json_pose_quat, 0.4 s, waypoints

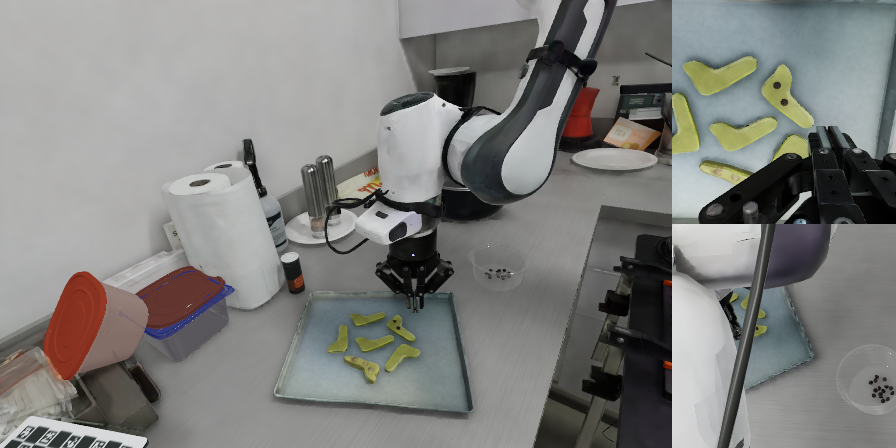R 476 178 77, 0 -1 -100, -87 -49 0, 6. Camera 251 594 488, 60 -66 -45, -77 -62 -13
{"arm": {"position": [0.476, 0.178, 0.077], "rotation": [0.004, 0.862, -0.507, 0.004], "gripper": 0.006}}

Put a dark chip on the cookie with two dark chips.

{"arm": {"position": [0.486, 0.189, 0.039], "rotation": [-0.001, 0.855, -0.519, -0.002], "gripper": 0.000}}
